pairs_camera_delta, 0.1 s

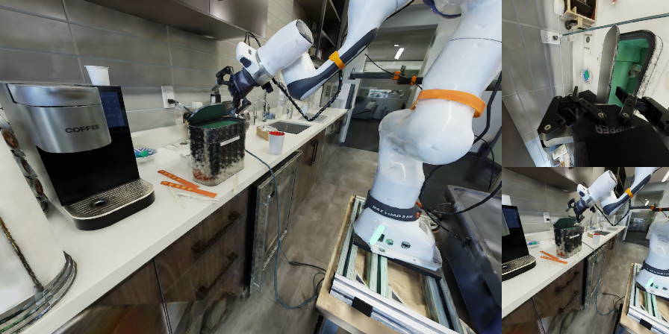R -114 -238 687, -75 33 58, 47 88 11, 88. Camera 354, 5 -91 -40

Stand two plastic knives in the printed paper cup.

position x=+23 y=+16 z=-2 rotation rx=+0.3 ry=+0.3 rz=+2.8
